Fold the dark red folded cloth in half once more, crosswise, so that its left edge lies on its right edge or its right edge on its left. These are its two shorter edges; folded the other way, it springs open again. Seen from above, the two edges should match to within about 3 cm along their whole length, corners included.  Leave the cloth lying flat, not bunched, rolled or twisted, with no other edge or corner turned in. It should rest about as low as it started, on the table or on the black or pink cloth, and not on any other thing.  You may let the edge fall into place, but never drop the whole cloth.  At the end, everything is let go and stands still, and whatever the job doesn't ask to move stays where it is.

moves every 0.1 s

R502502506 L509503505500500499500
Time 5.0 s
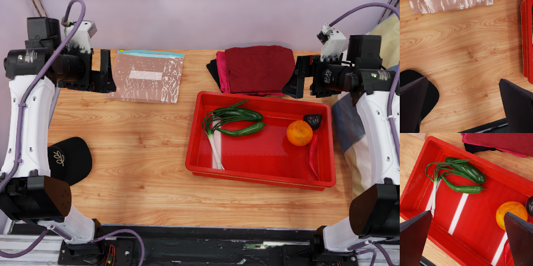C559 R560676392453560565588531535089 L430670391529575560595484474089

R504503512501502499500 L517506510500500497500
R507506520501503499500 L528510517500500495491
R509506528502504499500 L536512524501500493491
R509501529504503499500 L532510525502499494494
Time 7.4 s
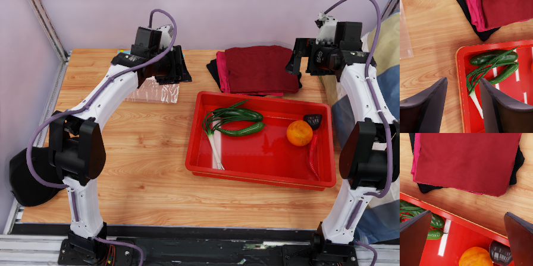C559 R572695426469562572595524521089 L484698419550565557586453478040

R511497530507505498500 L534492527508499490491
R512496531508505498500 L535491528508499489491
R513498535509506498500 L541491533509499488493
R511497528508505498500 L534489527508499490500
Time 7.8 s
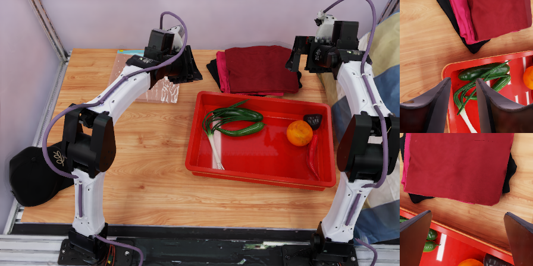C559 R575699433473561574596522517089 L494704426555561558582447478031

R512499529508505498500 L535492526507499489490
R512498530508506498500 L535492526507499488490
R513497535509506497500 L541492532508499487493
R512496529508505498500 L534491526508500489500
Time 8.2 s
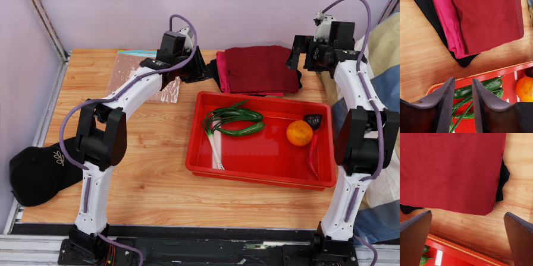C559 R577703439476561576597520514089 L503709431558556559578441479022

R512498529508506498500 L535493524507500489489
R512499529508506498500 L536492524507500487489
R512499532509506497500 L539489528508500486493
R511498528509505498500 L534490523508500488500
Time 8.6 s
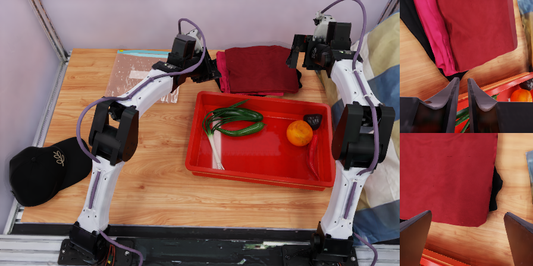C559 R579708444480560578598518511089 L512714437561552560574436480011

R510498525508505498500 L531490518507501489500
R509494523508505498500 L527486516507501489500
R508492523508505498500 L525482518508501489500
R508492521508504498500 L523482516507501490500
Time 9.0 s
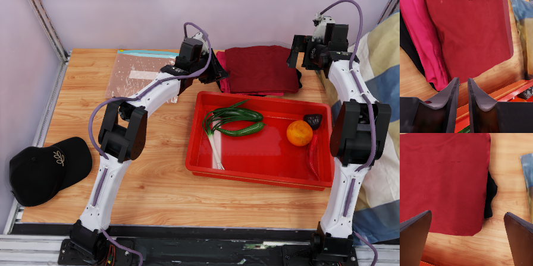C559 R581711448484559579598517508089 L518718441563548561570432480011

R506492519508503499500 L521484512506501491500
R506490517507503499500 L518482509506502493500
R504489516507503499500 L517482507506502493489
R505489516507503499500 L516481508506502493489
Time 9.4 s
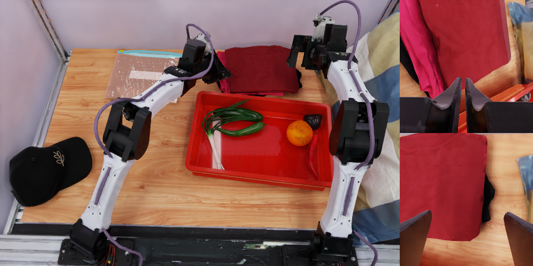C559 R581712449485559579598516507089 L520719442564546561569430481005

R505490516507503499500 L516482509506502493500
R505491516507502499500 L517484509506502493500
R504491516507502499500 L516484507506502494500
R504489514507502499500 L514483505506503494500
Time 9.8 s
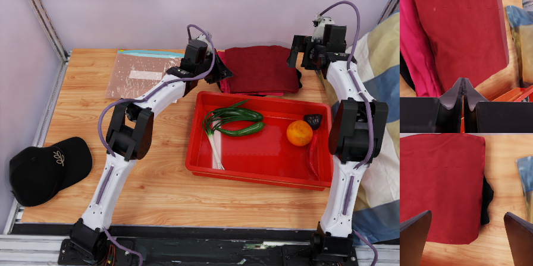C559 R582713450486559580599516506089 L522721444565544562567428481000

R503487513507502499500 L512481504506503495500
R503486513507502499500 L511478504507503495500
R503486512506502499500 L510478504507502495500
R503486512506502499500 L510478504506502495500
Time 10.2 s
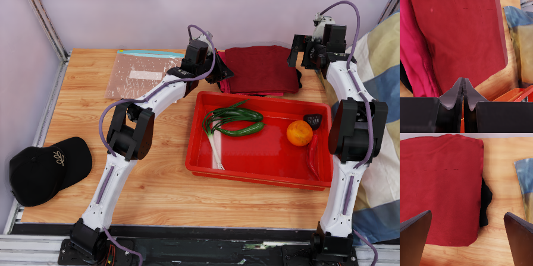C559 R582712452487557581599515505089 L523720444566542562566428480000

R502488510505501499500 L509481503505502496500
R502493507504501500500 L506486502504502497500
R501498503 L503495500
L500503499
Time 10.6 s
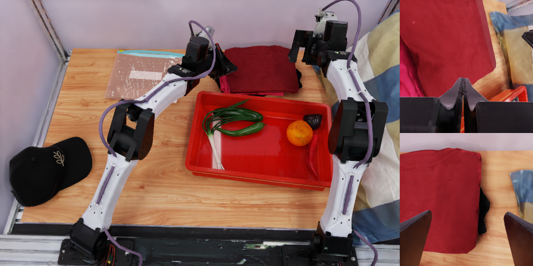C559 R583709454488553584599514505089 L526714445569536563562426474000

R499503499 L499505499
R500504498 L498506499
R500504498 L498506499
R500504498 L499506499
R499504498 L498506499
R499504498 L499506499
R500504498 L498506499
R500504498 L499505499
R500503498 L499505499
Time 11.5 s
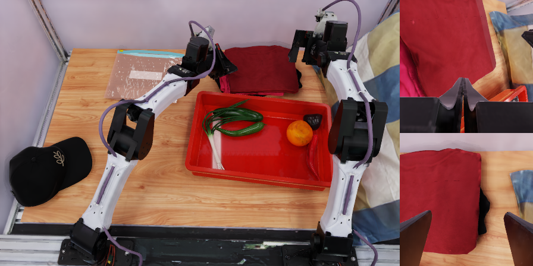C559 R583710454488553584599515505089 L526714445569536563562426474000

R499502499 L499504499
L499504500
L499503500
hold
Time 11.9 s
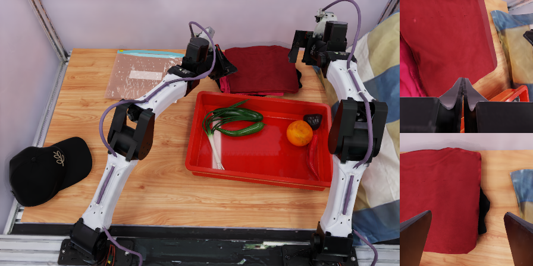C559 R583710454488553584599515505089 L525715445569537562563426475000

hold
hold
hold
hold
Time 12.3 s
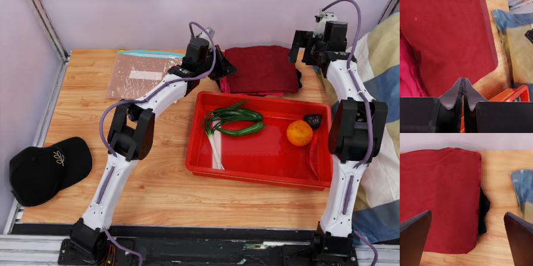C559 R583710454488553584599515505089 L525716445569538562563426475000

L500498501
L500498501
R500508503500500500460 L503502502
R500515506500500500460 L506506504
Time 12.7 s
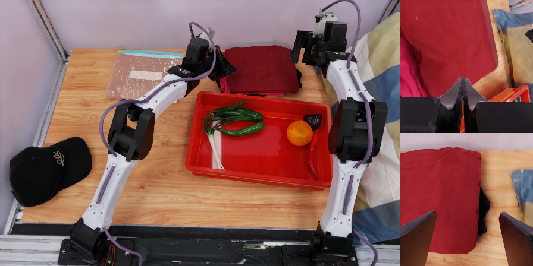C559 R583711454488554583599515504064 L525717445568538562563426476000

R501526510500500500460 L510513507
R501532514501500500476 L513515509
R501534515502500500481 L515514509
R501532516504501499492 L514513509
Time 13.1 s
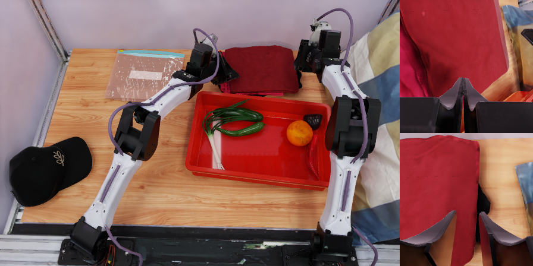C559 R583723456488557582599515504027 L528726446569540561563426476000

R501527515505501499500 L512510508
R502522514506501499500 L509509507
R502516512506501499500 L506506506
R501512510506501500500 L504507505
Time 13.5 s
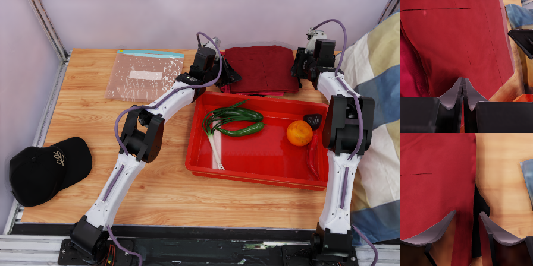C559 R584732459488555583599515504027 L531729448569538561563426475000

R501512504502501500500 L502511502500499501500
R501520498498501500500 L500515499499499502500
R501526493494500499500 L498519497497499504500
R500533489491500499500 L497524496496499505500
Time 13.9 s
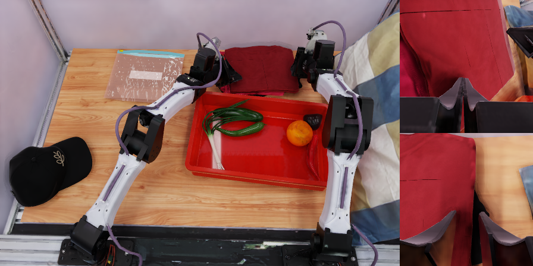C559 R584733460489552584599515504027 L531730448570537561562426474000

R500532488491500499474 L497524496496499505500
R500531488491500499474 L497523496496499505500
R501531488491500499484 L497523496496499505500
R501530488491500499491 L497523496496499505500
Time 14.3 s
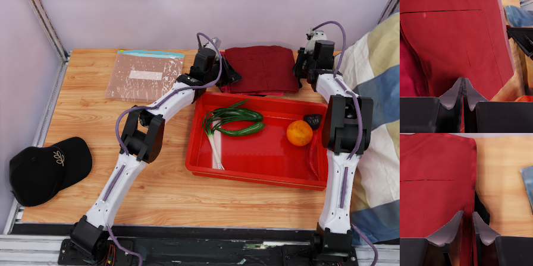C559 R583733461488552585599515505010 L531730448570537561562426474000

R501530488491500499491 L497523496496499505500
R501530488491500499491 L497523496496499505500
R501515494495501499491 L497522496496500505500
R501500500500502500491 L497521496496500504500
R499488499500502499491 L497520496496500504500
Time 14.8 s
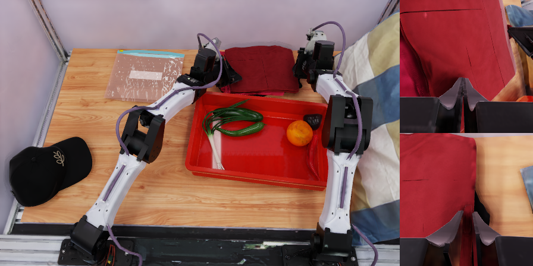C559 R583733461488552585599515504010 L531730448569538562563426474000

R497477497500502498491 L497519496496500504500
R494468496500501497491 L497519496496500504500
R492462496500501497491 L497519496496500504500
R490457496501501497492 L497519496496500504500
R488454496502500497492 L497519496496500504500
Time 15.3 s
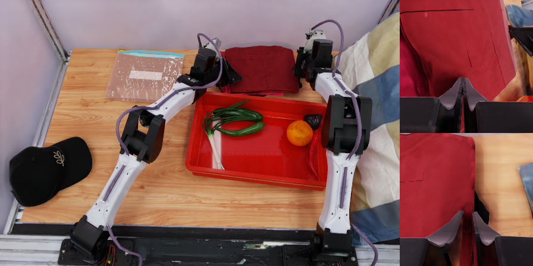C559 R584733460492554584599513502010 L531730448569538562563427474000

R488453497503499498492 L497519496496499504500
R486451498504498499492 L497519496496499503500
R484449500505497499492 L497519496496499503500
R482447501506496499492 L496519496496499503500
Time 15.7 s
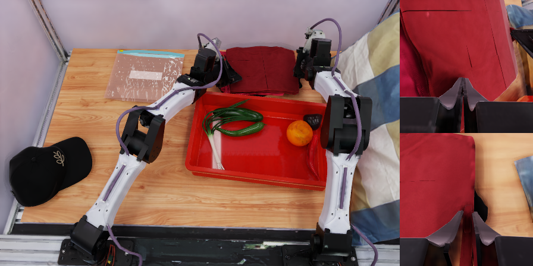C559 R584732459495557582599510498010 L531730448569538562563427474000

R480445502506496500492 L497519496496499503500
R479443503507495500492 L497519496496499503500
R477441503508495500492 L497519496496499503500
R477442504509495500492 L497519496496499503500
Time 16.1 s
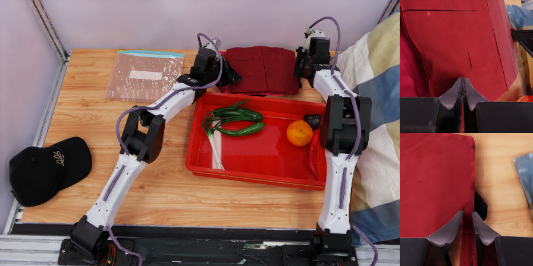C559 R584732458497559581600509497010 L531730448569537562563427474000

R478443504509494501492 L496519496496499503500
R478443505509494501492 L497519496496499503500
R478444505510494502492 L497519496496499503500
R479444506510494502492 L497519496495499503500
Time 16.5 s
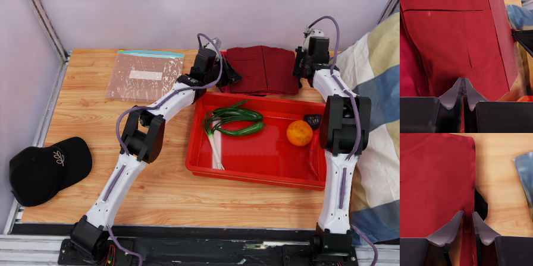C559 R583731458498559581600508496010 L531730448569537562563427474000

R479444506510494502492 L496519496495499503500
R480447506509494502492 L497518496496499503500
R483455505508494502492 L497518496496499503500
R489470504506495502492 L497519496495499503500
